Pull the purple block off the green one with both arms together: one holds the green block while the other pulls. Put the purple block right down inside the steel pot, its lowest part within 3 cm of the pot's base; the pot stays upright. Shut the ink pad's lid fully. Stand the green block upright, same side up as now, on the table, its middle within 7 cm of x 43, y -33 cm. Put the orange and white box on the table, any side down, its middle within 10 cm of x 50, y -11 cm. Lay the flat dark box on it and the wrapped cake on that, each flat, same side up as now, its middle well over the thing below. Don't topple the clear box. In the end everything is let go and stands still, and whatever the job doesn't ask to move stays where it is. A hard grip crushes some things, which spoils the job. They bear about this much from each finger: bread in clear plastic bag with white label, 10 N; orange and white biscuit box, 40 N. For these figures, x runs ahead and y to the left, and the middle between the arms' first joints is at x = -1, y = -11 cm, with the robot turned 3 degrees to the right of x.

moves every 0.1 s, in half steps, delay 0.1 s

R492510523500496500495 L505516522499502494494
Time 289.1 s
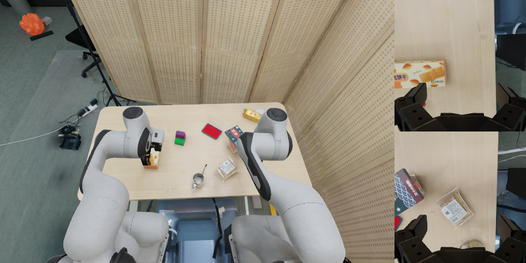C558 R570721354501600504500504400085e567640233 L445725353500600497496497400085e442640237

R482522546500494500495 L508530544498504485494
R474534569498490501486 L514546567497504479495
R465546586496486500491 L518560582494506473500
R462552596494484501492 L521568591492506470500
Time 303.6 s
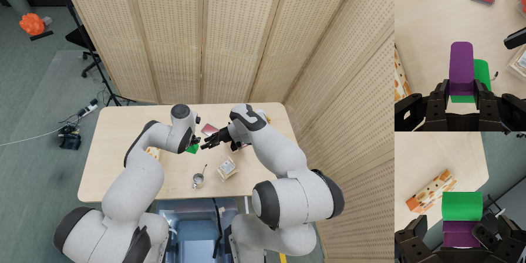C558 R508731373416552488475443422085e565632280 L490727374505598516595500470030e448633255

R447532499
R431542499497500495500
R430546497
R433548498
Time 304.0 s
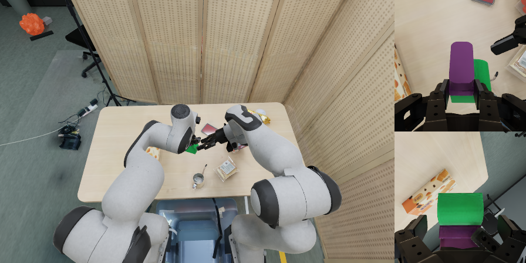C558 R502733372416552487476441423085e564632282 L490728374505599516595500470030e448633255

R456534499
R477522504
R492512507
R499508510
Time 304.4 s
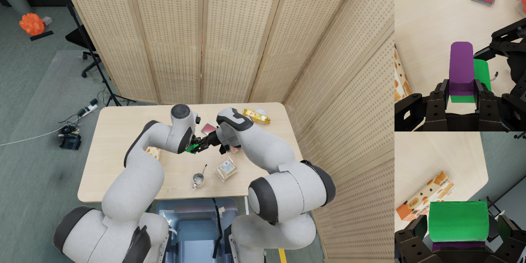C558 R495738370416553486476440424085e563633285 L490728374505599516595500470030e448633255

R499506510
R499506510
R497504506502500499460
R496504505502500499460
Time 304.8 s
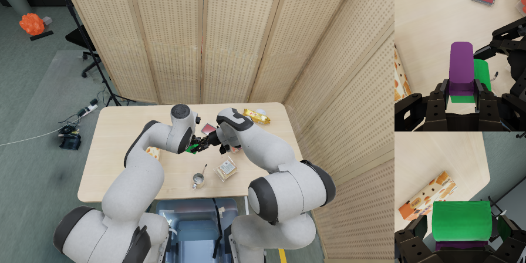C558 R496738371416553487474441423083e563633285 L490728374505599516595500470030e448633255

R495504503502498499460
R495502503500498500460
R496502502500498500460
R497500504500498500460
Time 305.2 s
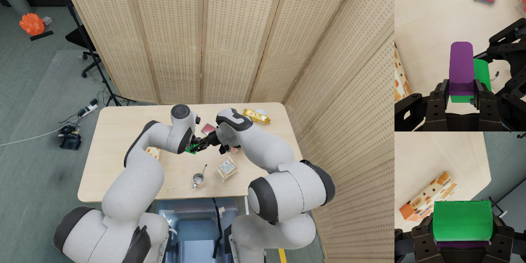C558 R495739371417554487474441423059e563633285 L490728374505599516595500470030e448633255

R497500504500498500460
hold
L502498499
L504498498
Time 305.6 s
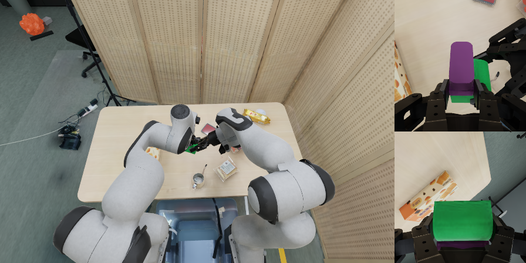C558 R495739372417554487474441423059e563633285 L490728374505598517595500470030e448633255

L505498497
L505498497
L504498495
L504498495
L504498495
L505492502
L507484505
L509474513
L512464521
L515448531
R502504495 L519436538
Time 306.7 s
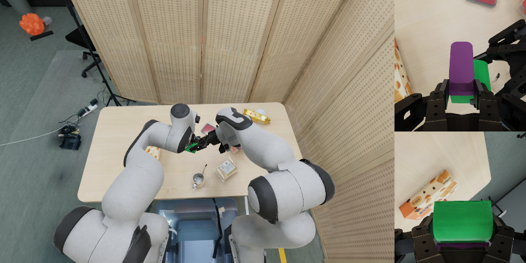C558 R495738372416553487475442423059e563633286 L490726375505598518595501470030e448633255

R502506495 L522424547495504503490
R503504494 L517424555492506507490
R507500496 L507452546492506507490
R534500488508502498490 L503488526487514514490
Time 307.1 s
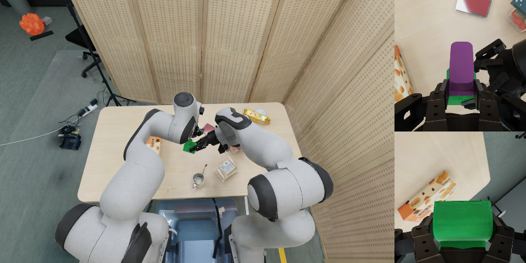C558 R494739372416553486475441423059e563633287 L494714380505598518594501467030e449633258

R563502481513502495490 L498522501480524522490
R587504472518502495490 L496540484480528525490
R607502462521504493490 L497542481480530522490
R614498453521504493490 L494538481482528521490
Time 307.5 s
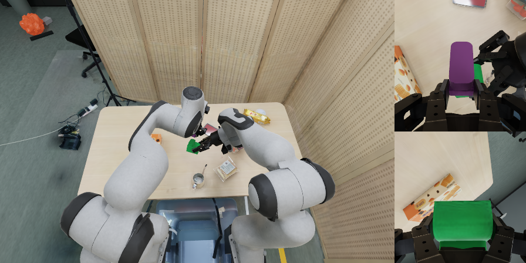C558 R500741372417555488475445421059e563633286 L496715379498599511591506458030e450632263

R589492453518504495490 L491526487486522517490
R585488451518504495490 L491524487486522517490
R586490448520502496490 L491526484486524517490
R595492445522502495490 L492530482484526520490
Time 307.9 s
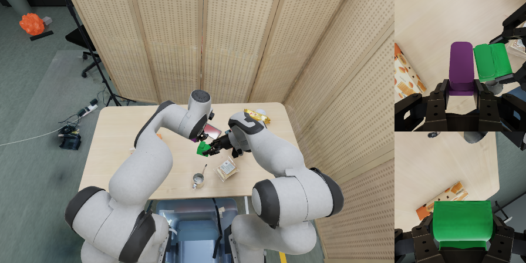C558 R513743370419558493472452417059e565632280 L497720375491599505585510448030e450632266

R580492451516502496490 L492524486486520517490
R581494453517504498490 L493526488486522517490
R584496454519502497490 L492528486486524517490
R592500451520502496490 L493530483484526520490
